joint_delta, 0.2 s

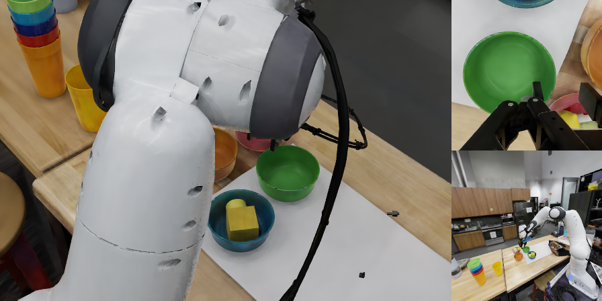R joints 5 23 14 -116 -7 139 17, 571 206 107, 0 4 -100, -10 99 4, 46. Camera -161 -266 965, 56 42 -71, 60 -80 0

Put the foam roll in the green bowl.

R460430536408528514356499
